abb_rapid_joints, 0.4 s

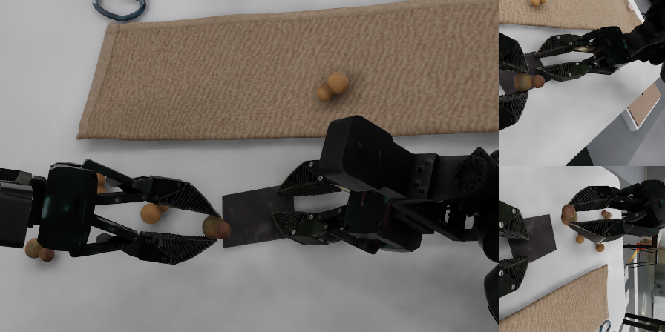R joints -19 -22 45 -80 -9 2 44, 396 88 10, 13 90 -41, 99 -13 1, 20. L joints -69 67 -110 -94 18 -26 -27, 357 152 49, 7 -76 -64, -92 21 -34, 23. Camera 149 -211 710, 35 41 -84, 14 -91 -39
T_ROB_R: MoveAbsJ [-18.6,-22.4,44.6,-80.3,-8.7,2.4,44.0], vmax, fine, tool0;
T_ROB_R: g_MoveTo 19.7;
T_ROB_L: MoveAbsJ [-68.7,66.8,-109.5,-93.8,18.3,-25.5,-26.7], vmax, fine, tool0;
T_ROB_L: g_MoveTo 22.6;

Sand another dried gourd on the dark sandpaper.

T_ROB_R: MoveAbsJ [-18.4,-22.4,45.0,-80.0,-8.4,3.0,43.8], vmax, fine, tool0;
T_ROB_R: g_MoveTo 19.0;
T_ROB_L: MoveAbsJ [-63.9,62.9,-109.7,-87.1,31.6,-28.0,-28.0], vmax, fine, tool0;
T_ROB_L: g_MoveTo 0.0;
